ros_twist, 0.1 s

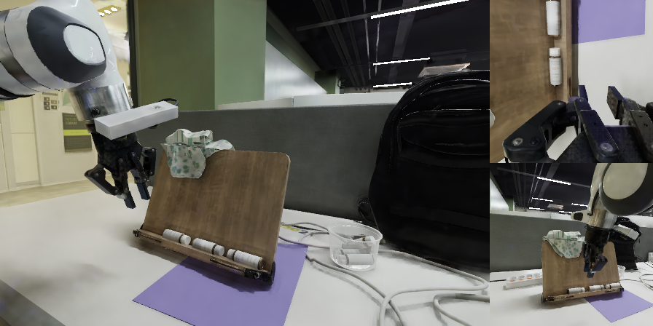R 410 84 163, 30 -3 -95, -95 9 -30, 31. Camera 85 -328 298, 88 45 -12, 46 -89 2

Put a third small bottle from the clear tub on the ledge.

twist: {linear: {x: -0.025, y: -0.001, z: 0.012}, angular: {x: 0.00, y: -0.01, z: -0.04}}
gripper: {position: 0.031}
